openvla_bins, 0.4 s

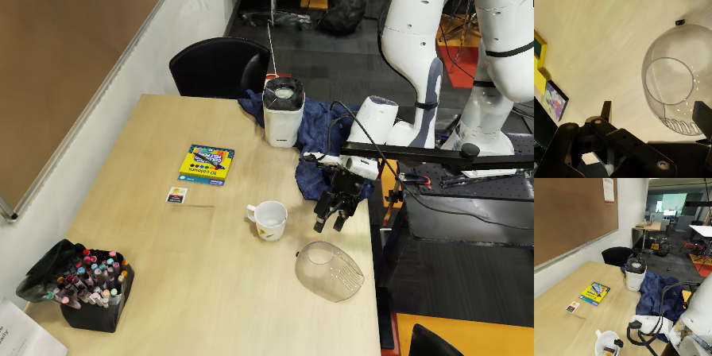R 151 133 982, -35 91 23, 66 7 74, 85. Camera 975, 0 -68 -74

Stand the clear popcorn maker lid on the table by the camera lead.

128 128 128 129 128 127 254
